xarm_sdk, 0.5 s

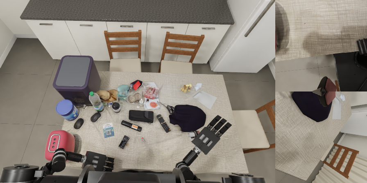R 358 -476 277, 94 2 -33, 2 -100 0, 117, tips -37 84 167, 69 210 227, 65 238 202, 64 257 170. L 105 296 103, -80 -9 -59, -55 50 67, 110, tips -32 -93 163, 40 -208 205, 35 -233 180, 32 -253 150. Camera 79 -17 1371, 47 1 -88, 3 -100 0
right.set_servo_cartesian([357.9, -476.2, 277.3, 179.4, -70.7, 1.6])
right.set_gripper_position(850)
right.move_thumb(-37.3, 84.3, 166.9)
right.move_index(68.6, 210.2, 226.8)
right.move_middle(65.0, 238.1, 202.1)
right.move_ring(64.3, 257.1, 169.6)
left.set_servo_cartesian([105.4, 296.3, 103.4, 131.4, -26.5, -105.4])
left.set_gripper_position(768)
left.move_thumb(-31.9, -92.5, 163.4)
left.move_index(39.7, -208.4, 205.3)
left.move_middle(34.7, -233.4, 179.7)
left.move_ring(31.6, -253.3, 149.6)

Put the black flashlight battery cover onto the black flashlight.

right.move_index(67.9, 210.1, 226.7)
right.move_middle(64.8, 238.1, 202.1)
right.move_ring(63.5, 256.9, 169.6)
left.set_servo_cartesian([98.0, 297.4, 80.2, 131.1, -26.6, -102.9])
left.set_gripper_position(769)
left.move_thumb(-32.6, -92.4, 163.0)
left.move_index(40.2, -208.0, 204.9)
left.move_middle(35.2, -232.7, 179.1)
left.move_ring(31.6, -253.9, 150.1)
